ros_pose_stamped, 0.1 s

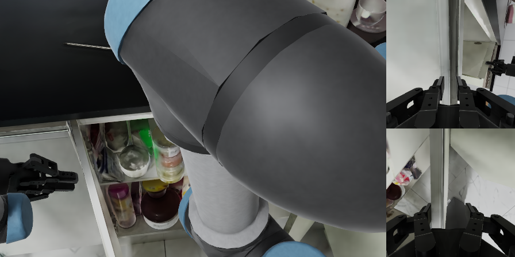R 233 -458 -49, 0 0 -100, -83 -55 0, 50. L 346 87 -37, -5 -88 -48, 4 -48 88, 20. Camera -114 -32 696, 56 -17 -81, -29 -96 0
right_pose: {position: {x: 0.2329, y: -0.4575, z: -0.0494}, orientation: {x: 0.881, y: -0.474, z: 0.000, w: 0.001}}
right_gripper: {position: 0.0503}
left_pose: {position: {x: 0.3461, y: 0.0875, z: -0.0369}, orientation: {x: 0.859, y: 0.002, z: -0.030, w: 0.511}}
left_gripper: {position: 0.0196}

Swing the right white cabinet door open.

right_pose: {position: {x: 0.2245, y: -0.4673, z: -0.0494}, orientation: {x: 0.891, y: -0.454, z: 0.001, w: 0.000}}
right_gripper: {position: 0.0502}
left_gripper: {position: 0.0195}
